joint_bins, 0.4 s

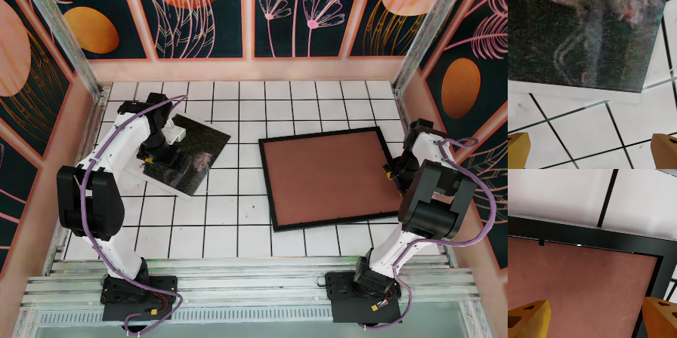R joints -22 100 68 -57 7 49, 276 -449 63, -3 -13 -99, -95 -30 7, 60. L joints -11 101 84 -70 0 11, 327 243 125, 5 -1 -100, -37 -93 -1, 78. Camera -165 1 948, 50 -1 -87, -2 -100 0

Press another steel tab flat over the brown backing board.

137 115 111 123 125 81 165 128 128 128 128 128 128 218
